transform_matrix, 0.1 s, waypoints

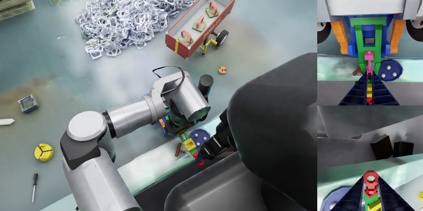R 127 -34 54, -19 51 -84, -3 85 53, 31. L 248 -27 69, -4 1 -100, 2 -100 -1, 11. Camera 92 151 918, 31 -17 -94, -48 -88 0
right matrix: -0.981 -0.034 -0.192 0.127 -0.129 0.850 0.510 -0.034 0.146 0.525 -0.838 0.054; gripper: 0.031
left matrix: 0.999 0.022 -0.044 0.248 0.022 -1.000 0.007 -0.027 -0.043 -0.007 -0.999 0.069; gripper: 0.011

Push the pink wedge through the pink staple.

right matrix: -0.982 -0.026 -0.187 0.127 -0.120 0.851 0.511 -0.034 0.146 0.524 -0.839 0.054; gripper: 0.000
left matrix: 0.999 0.014 -0.034 0.252 0.014 -1.000 0.011 -0.027 -0.034 -0.011 -0.999 0.069; gripper: 0.000
